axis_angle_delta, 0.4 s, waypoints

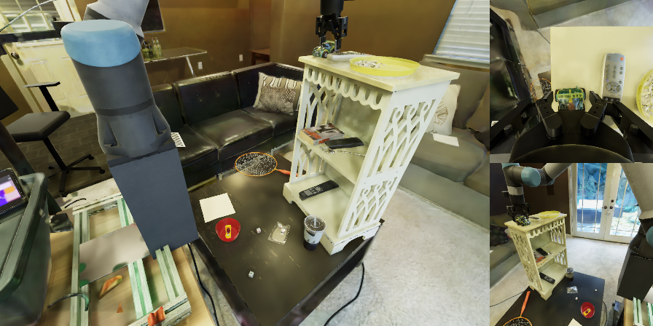R 736 118 776, 18 -2 -98, -16 -99 0, 76. Camera -8 -514 907, 40 71 -58, 86 -51 -3

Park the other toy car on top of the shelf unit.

position: -3.9 0.6 6.2; rotation: -0.03 -0.99 -0.10 0.1; gripper: 7.6
